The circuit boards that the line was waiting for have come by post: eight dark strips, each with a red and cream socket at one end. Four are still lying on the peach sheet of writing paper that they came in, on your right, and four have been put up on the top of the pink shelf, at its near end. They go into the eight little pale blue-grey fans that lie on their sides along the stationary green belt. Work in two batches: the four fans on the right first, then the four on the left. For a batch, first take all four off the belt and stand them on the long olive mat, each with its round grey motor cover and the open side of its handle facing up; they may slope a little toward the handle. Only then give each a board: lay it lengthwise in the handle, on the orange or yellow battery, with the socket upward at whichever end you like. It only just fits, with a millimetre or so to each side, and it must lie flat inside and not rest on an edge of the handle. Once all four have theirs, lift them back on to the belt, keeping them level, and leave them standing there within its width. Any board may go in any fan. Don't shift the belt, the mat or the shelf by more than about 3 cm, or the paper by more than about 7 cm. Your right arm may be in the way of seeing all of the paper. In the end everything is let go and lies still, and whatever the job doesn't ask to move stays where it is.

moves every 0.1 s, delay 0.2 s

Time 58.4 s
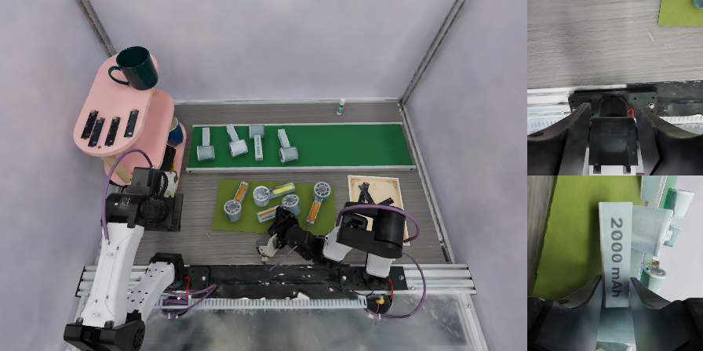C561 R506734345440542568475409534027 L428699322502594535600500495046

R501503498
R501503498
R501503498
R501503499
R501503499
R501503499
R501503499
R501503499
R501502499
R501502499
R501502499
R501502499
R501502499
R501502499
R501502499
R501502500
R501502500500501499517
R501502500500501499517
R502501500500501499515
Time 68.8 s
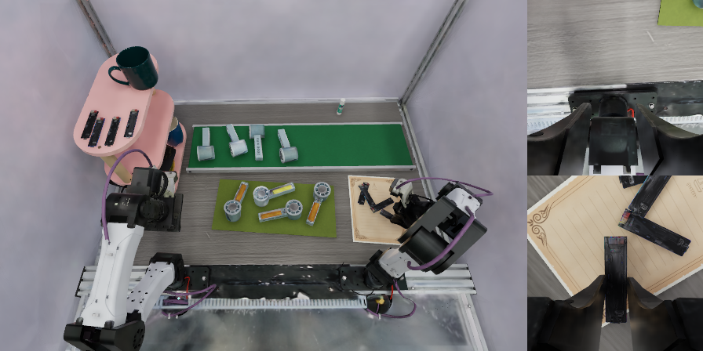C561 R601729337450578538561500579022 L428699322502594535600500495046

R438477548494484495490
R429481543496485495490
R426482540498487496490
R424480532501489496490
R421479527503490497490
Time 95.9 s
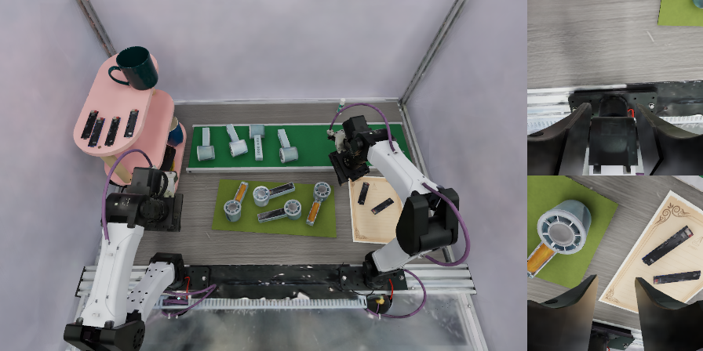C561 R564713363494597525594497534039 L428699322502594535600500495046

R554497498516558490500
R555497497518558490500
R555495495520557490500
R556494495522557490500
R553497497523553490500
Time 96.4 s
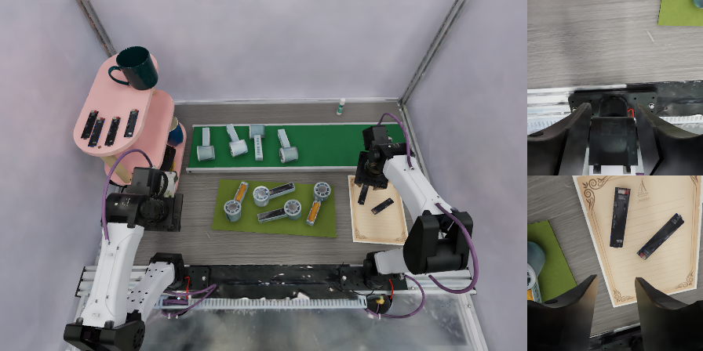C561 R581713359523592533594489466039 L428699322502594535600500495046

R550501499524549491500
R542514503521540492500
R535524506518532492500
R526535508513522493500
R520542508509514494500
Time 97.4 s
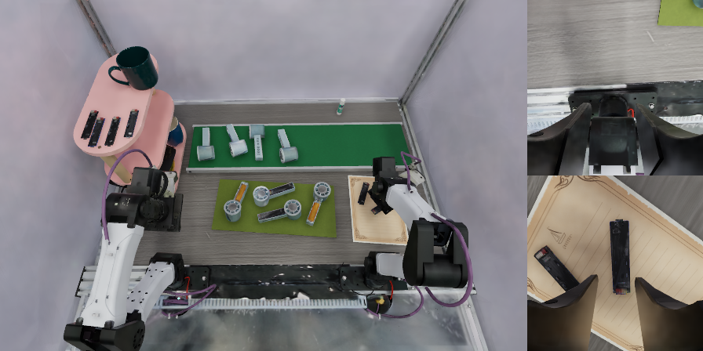C561 R597731353551581530550501413039 L428699322502594535600500495046

R512510503500504494500
R512506502499504494500
R512504501499504494500
R512503500499504494500
R512502499499504494500
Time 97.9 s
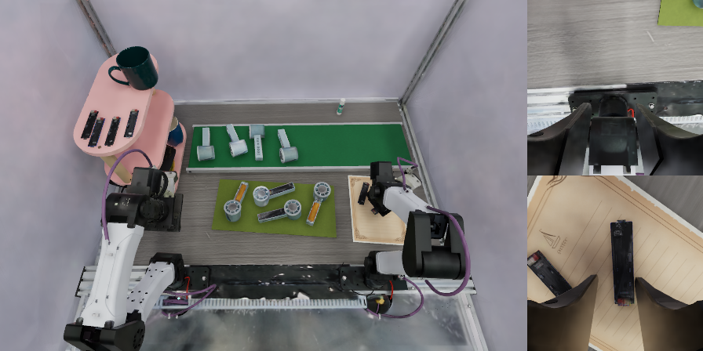C561 R597737353551580531549502413039 L428699322502594535600500495046

R512503498498503494500
R511503498498503494500
R510502498498503495500
R508501498498502496500
R505500499
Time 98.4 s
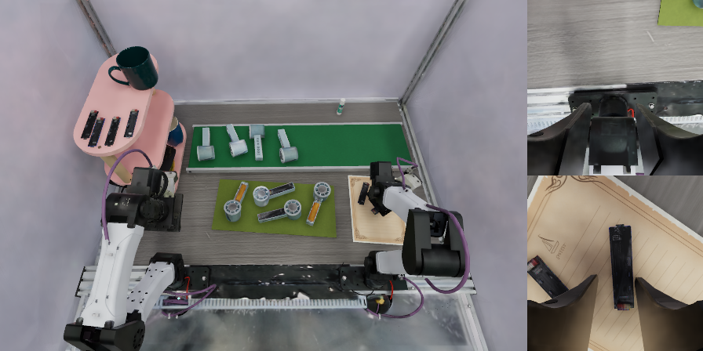C561 R598738354554579530548501412039 L428699322502594535600500495046

R502499501
hold
hold
hold
hold
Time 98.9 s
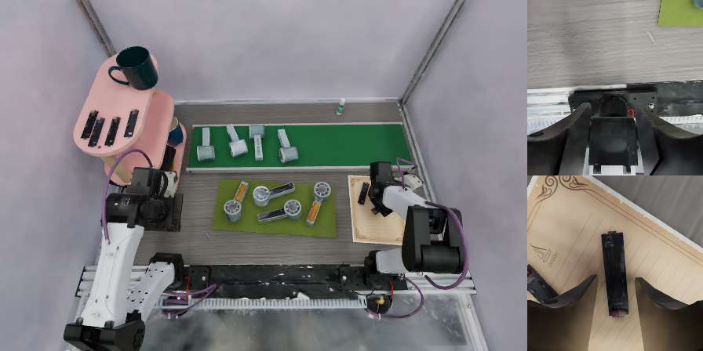C561 R600738353557577528546498411039 L428699322502594535600500495046

R499499501
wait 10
R499500504501498501500
R498502506502496501500
R498505505502493501500
R498508504502492501500
R498511498500493501500
R498513493499494501500
R498510494499496500500
R499507495
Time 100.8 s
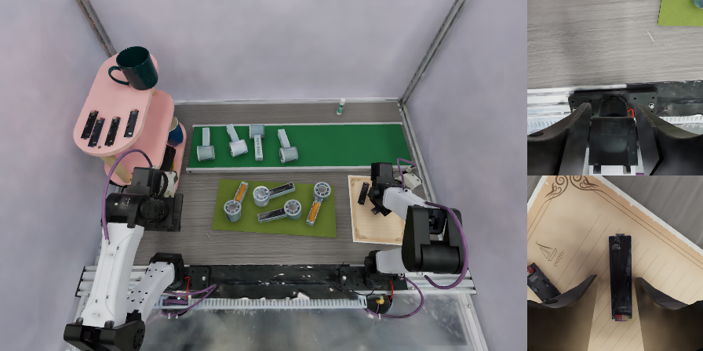C561 R600739354555577532551499414039 L428699322502594535600500495046

R499505496
R499505496
R499505495
R499506495
R499505495
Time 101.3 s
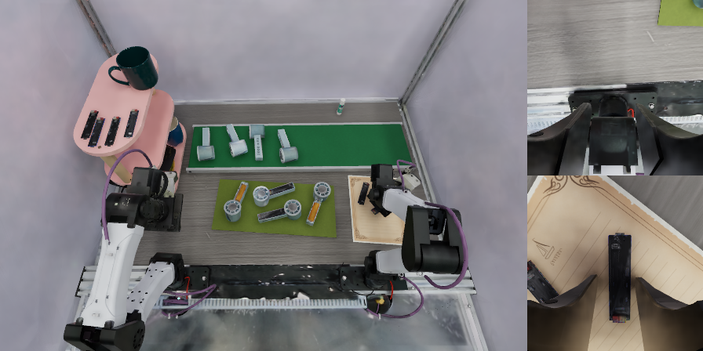C561 R600740354554577533553499415039 L428699322502594535600500495046

R499505495
R499505495
R499505495
R499505495
R499505495498500501470
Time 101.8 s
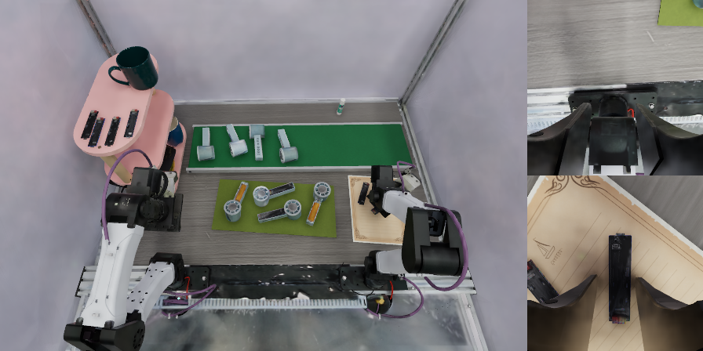C561 R600740354555576535554500416039 L428699322502594535600500495046

R499505495498500501470
R498506495498500502478
R497505496498500502488
R497505496498500502488
R497505496498500502488
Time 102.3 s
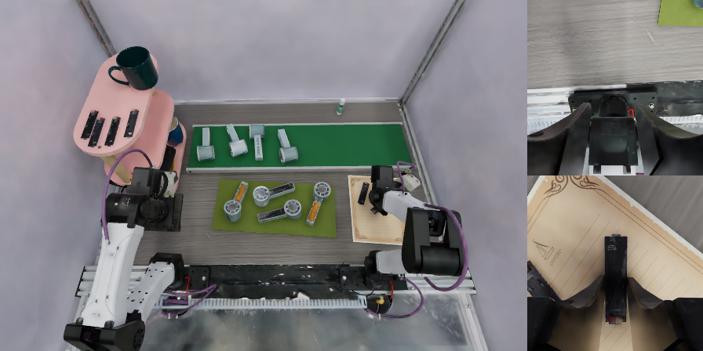C561 R601740354555576535554499416022 L428699322502594535600500495046

R497503494497500502490
R497502493497500502490
R497496490495500502490
R497490487494500502490
R494479488493500502490
R492468492494501501490
R481457503498499500490
R470451512501496499490
R450454513502491497490
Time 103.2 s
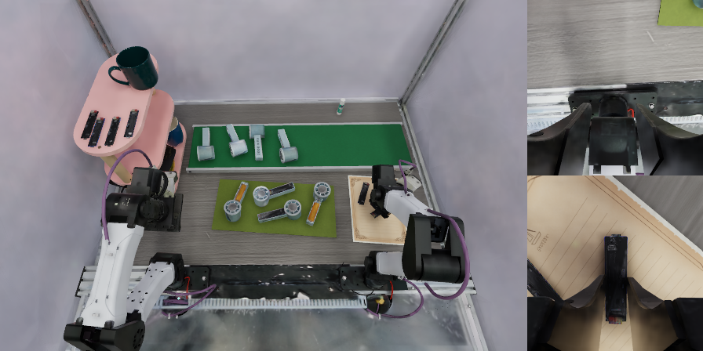C561 R598737350552580529555495416022 L428699322502594535600500495046

R440458511502490496490
R432462503502488494490
R432464498502488493490
R433465489504488492490
R435464484506487491490
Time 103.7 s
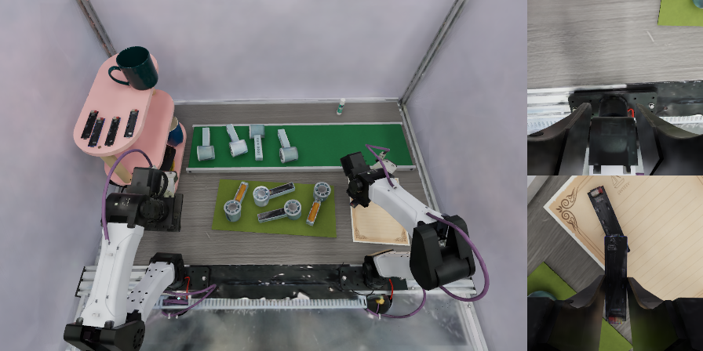C561 R573724355543581540571497430022 L428699322502594535600500495046

R436463479510487493490
R436463477512486495490
R445475479513488497490
R453486482513489498490
R472501491511493499490
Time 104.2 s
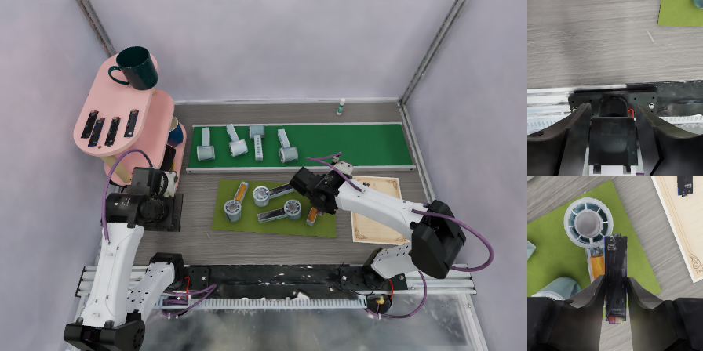C561 R545717347533579552587497450022 L428699322502594535600500495046

R482509498510496499490
R497513507509499499490
R504516511508500497490
R505513514508500498490
R505508517508500498490
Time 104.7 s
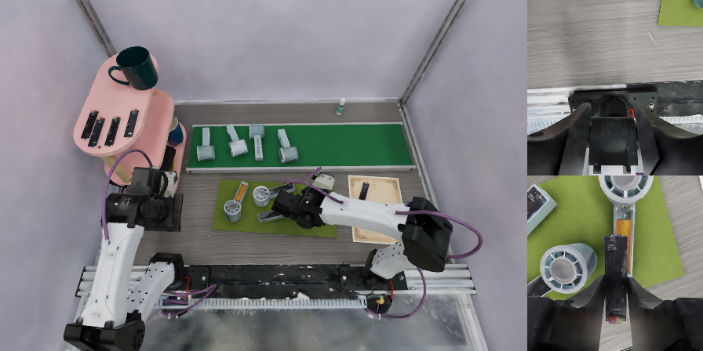C561 R532720339526577559592499462022 L428699322502594535600500495046

R506505518508500498490
R507502517507500497490
R506500515507500496490
R506497513506500496490
R504495511506500496490
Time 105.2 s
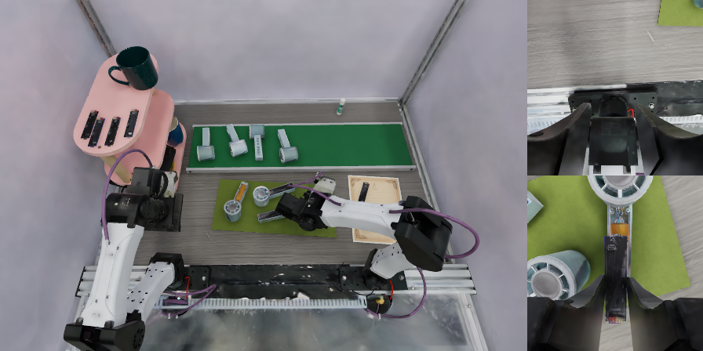C561 R534728341525576559592500461022 L428699322502594535600500495046

R505493510506500496490
R504493509506500496490
R504493509506499495490
R505493509506499495490
R505493508506500495490
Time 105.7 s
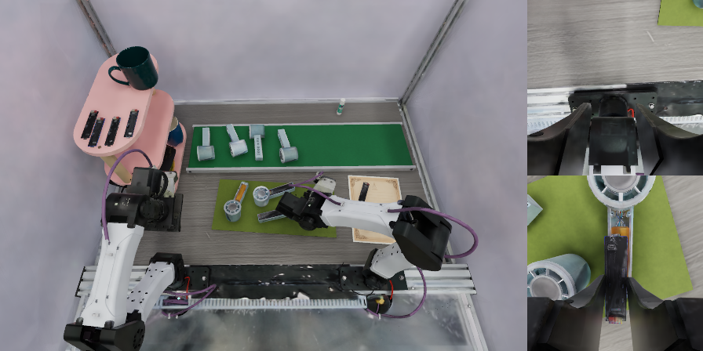C561 R534729342525576560592500461022 L428699322502594535600500495046

R504493508505500496490
R503494506504500497490
R502495504503500498490
R500496502
R499497501
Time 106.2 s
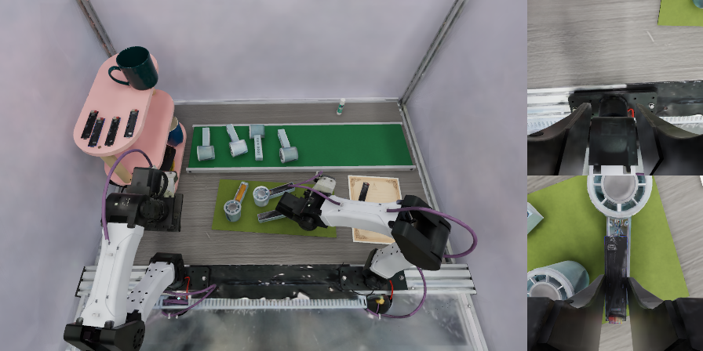C561 R536728343528573563592498461022 L428699322502594535600500495046

R499498501
hold
hold
R498499499
R498499500
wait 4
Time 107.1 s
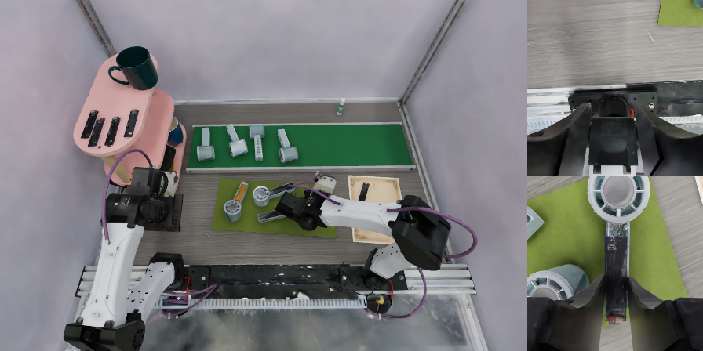C561 R536727344529571564592498461022 L428699322502594535600500495046

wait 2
R500501500
R500502501
R501504503
R503505504
R503505505
R502506505
R502506504
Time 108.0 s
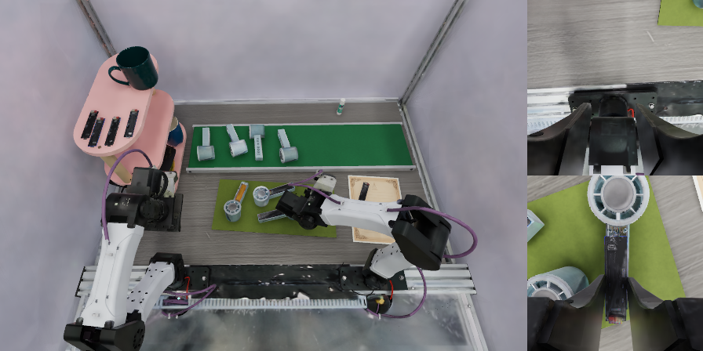C561 R536727345529571564592497461022 L428699322502594535600500495046

R502506504
R503507502499500501490
R503507501
R502507499
R502507498
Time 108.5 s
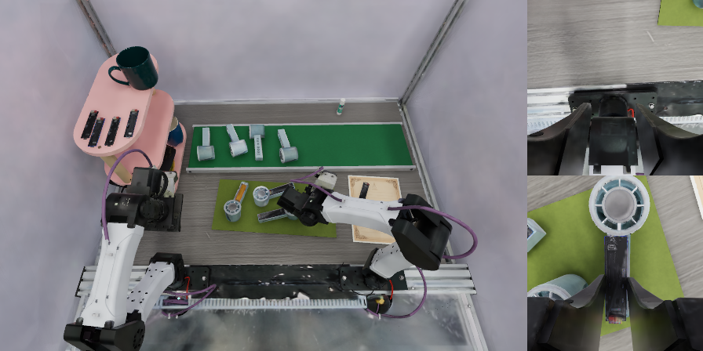C561 R537727347529571564592498461022 L428699322502594535600500495046

R501507498
R501507498
R501507497
R501505497
R500503498
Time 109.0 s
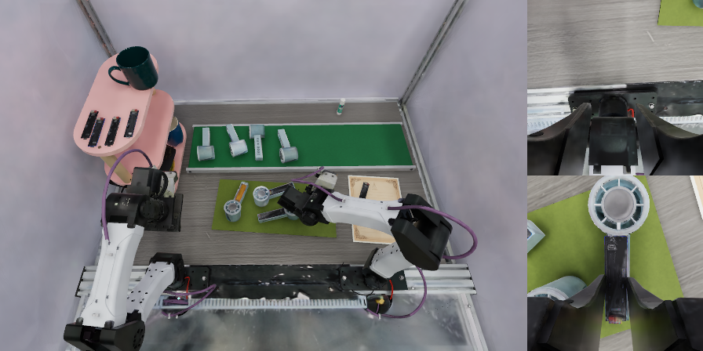C561 R538727347529571564592498461022 L428699322502594535600500495046

hold
hold
hold
hold
hold
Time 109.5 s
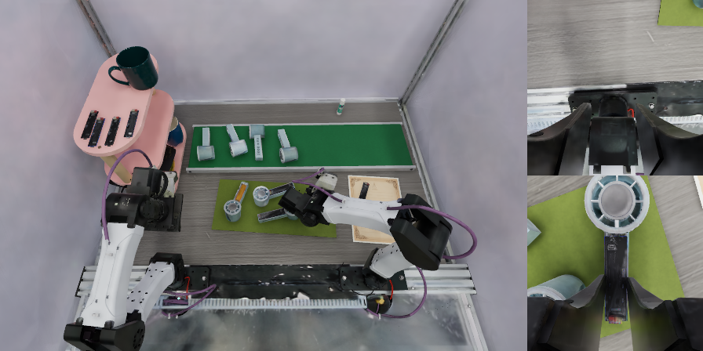C561 R538729347529572563592498461022 L428699322502594535600500495046

R500500500499501501490
R500501499497500502490
R501500501497501502490
R501499503497501501490
R500498503
R499497502
R498496502
R498496502
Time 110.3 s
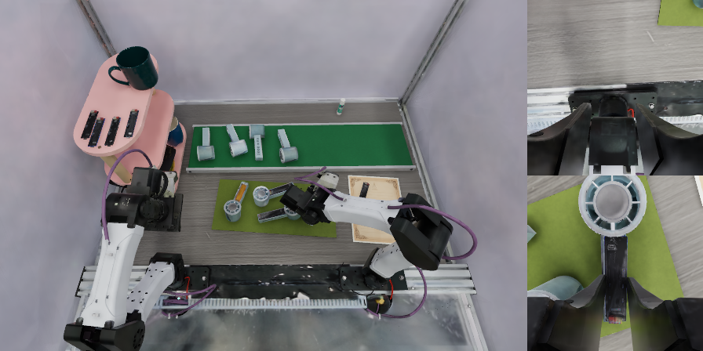C561 R538730347529574561591498460022 L428699322502594535600500495046

R498496502
R498496502
R498497502
R499497501
hold
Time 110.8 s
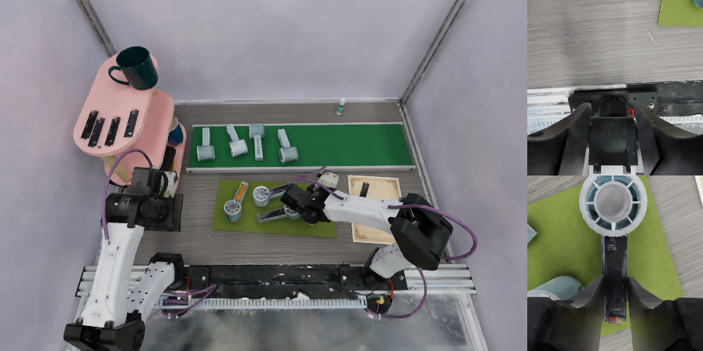C561 R538729347528575560591498460022 L428699322502594535600500495046

hold
hold
hold
hold
R499499501501499501490
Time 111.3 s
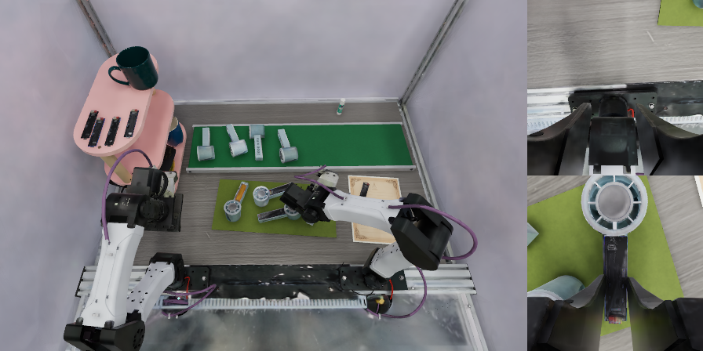C561 R538729347528575560592498460022 L428699322502594535600500495046

R498499502501498501490
R499500501
R500500501
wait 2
R500502501
R500503501
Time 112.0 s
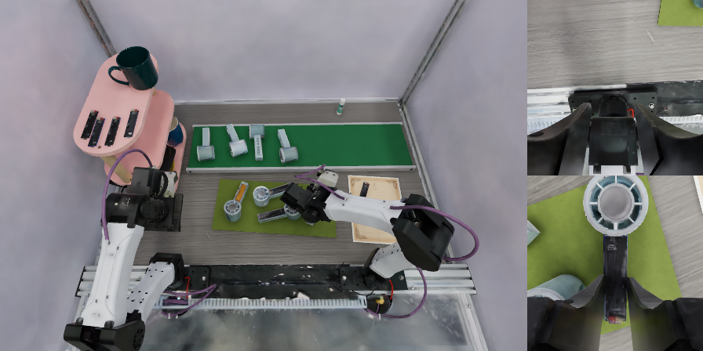C561 R538728347528575561592497461022 L428699322502594535600500495046

R501503500
R502503499
R502503499
R502502499
R501502499
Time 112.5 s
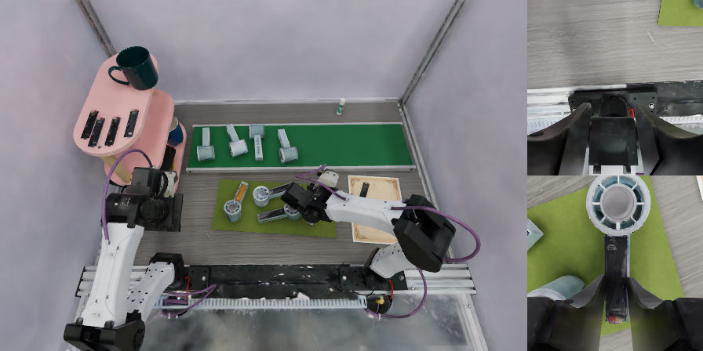C561 R538728348526574561592499461022 L428699322502594535600500495046

R501502499
hold
hold
hold
R500501499500500499514
R500501499500500499512
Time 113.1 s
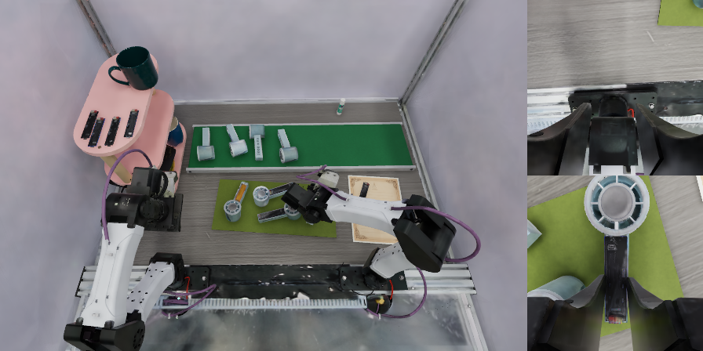C561 R538729348526574561592499461022 L428699322502594535600500495046

R500501499500500499510
R501501500
hold
hold
hold
